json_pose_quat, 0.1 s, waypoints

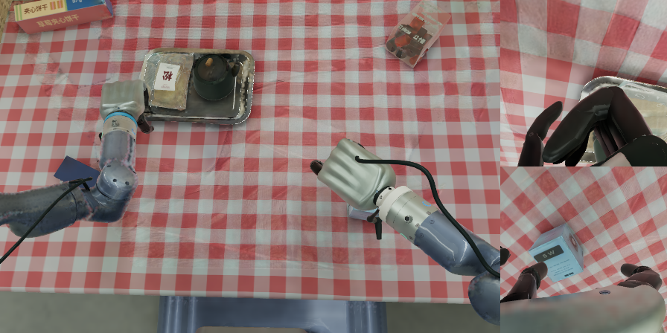R 344 -143 140, 14 -10 -98, 57 82 0, 86, tips 2 80 135, -9 153 144, -16 91 88, -32 91 75, -50 89 66. L 515 254 39, 8 -33 -94, 98 22 1, 49, tips 11 89 121, 28 130 141, 27 87 81, 43 82 71, 59 85 60. Camera 135 -27 873, 31 7 -95, 3 -100 -6
{"right": {"position": [0.344, -0.143, 0.140], "rotation": [0.083, 0.299, 0.950, -0.027], "gripper": 0.086, "thumb": [0.002, 0.080, 0.135], "index": [-0.009, 0.153, 0.144], "middle": [-0.016, 0.091, 0.088], "ring": [-0.032, 0.091, 0.075], "little": [-0.050, 0.089, 0.066]}, "left": {"position": [0.515, 0.254, 0.039], "rotation": [0.135, 0.617, 0.768, -0.106], "gripper": 0.049, "thumb": [0.011, 0.089, 0.121], "index": [0.028, 0.130, 0.141], "middle": [0.027, 0.087, 0.081], "ring": [0.043, 0.082, 0.071], "little": [0.059, 0.085, 0.060]}}

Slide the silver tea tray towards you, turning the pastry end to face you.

{"right": {"rotation": [0.085, 0.299, 0.950, -0.026], "gripper": 0.083}, "left": {"position": [0.514, 0.254, 0.018], "rotation": [0.136, 0.617, 0.767, -0.107], "gripper": 0.047, "index": [0.028, 0.131, 0.141]}}
